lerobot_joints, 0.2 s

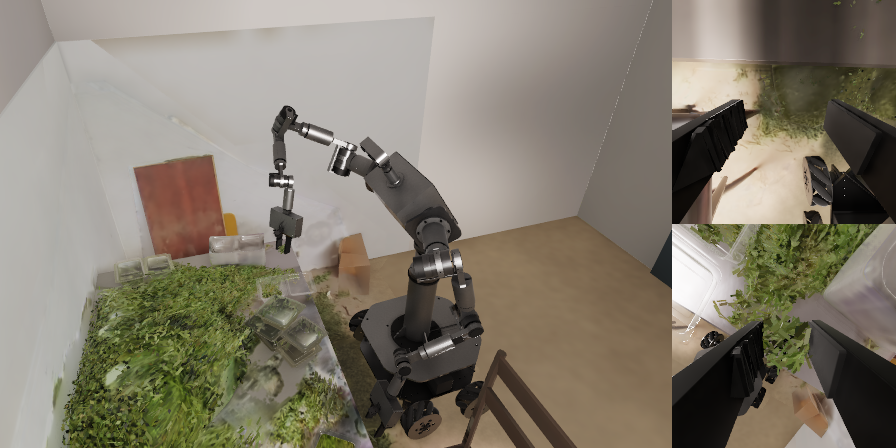R joints 66 58 -36 -94 104 59 50, 620 -178 100, 21 13 -97, 51 -86 -1, 37. L joints 69 101 -102 -81 13 43 -17, 464 444 -338, 35 0 -94, -2 -100 0, 72. Base. Camera 959 1337 1273, -29 -77 -56, -93 36 0
{"right_j1.pos": 66.4, "right_j2.pos": 58.4, "right_j3.pos": -35.6, "right_j4.pos": -94.3, "right_j5.pos": 104.1, "right_j6.pos": 58.7, "right_j7.pos": 50.1, "right_grip.pos": 52, "left_j1.pos": 69.1, "left_j2.pos": 101.3, "left_j3.pos": -101.8, "left_j4.pos": -81.2, "left_j5.pos": 12.6, "left_j6.pos": 43.2, "left_j7.pos": -16.7, "left_grip.pos": 100, "forward.pos": 0.0, "left.pos": 0.0, "turn_left.pos": 0.0}

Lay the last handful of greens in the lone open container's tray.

{"right_j1.pos": 63.2, "right_j2.pos": 59.6, "right_j3.pos": -32.7, "right_j4.pos": -89.0, "right_j5.pos": 105.0, "right_j6.pos": 58.9, "right_j7.pos": 40.0, "right_grip.pos": 50, "left_j1.pos": 69.1, "left_j2.pos": 101.3, "left_j3.pos": -101.8, "left_j4.pos": -81.2, "left_j5.pos": 12.6, "left_j6.pos": 43.2, "left_j7.pos": -16.7, "left_grip.pos": 100, "forward.pos": 0.0, "left.pos": 0.0, "turn_left.pos": 0.0}
